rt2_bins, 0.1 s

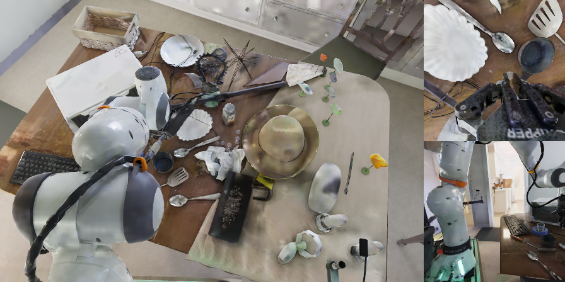R 579 0 109, -4 0 -100, -87 50 4, 15. Camera 82 -193 1038, 46 1 -89, 3 -100 0

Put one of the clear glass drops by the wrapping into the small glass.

0 126 139 128 128 128 128 255
